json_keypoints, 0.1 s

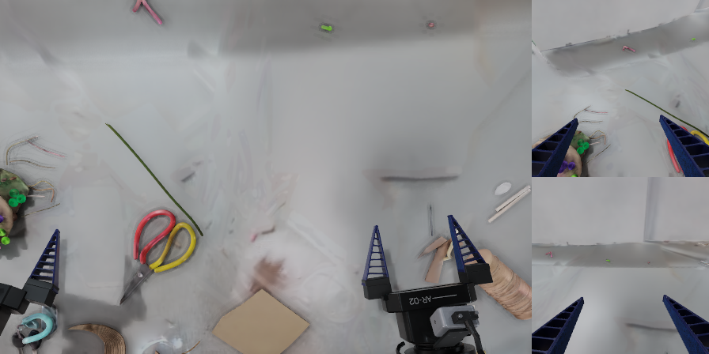R 437 -229 174, 95 13 -27, 14 -99 1, 103. L 444 317 184, 80 -23 -56, -26 -96 1, 103. Camera 571 -5 762, -11 -2 -99, 0 -100 2
{"right": {"points": [322.9, -244.1, 206.7, 428.8, -167.4, 173.3, 445.8, -289.6, 174.7]}, "left": {"points": [348.2, 344.2, 251.4, 427.7, 257.5, 185.3, 460.3, 376.5, 183.6]}}

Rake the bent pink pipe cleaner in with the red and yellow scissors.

{"left": {"points": [336.7, 339.5, 241.9, 419.9, 269.9, 175.7, 444.1, 350.1, 174.7]}}
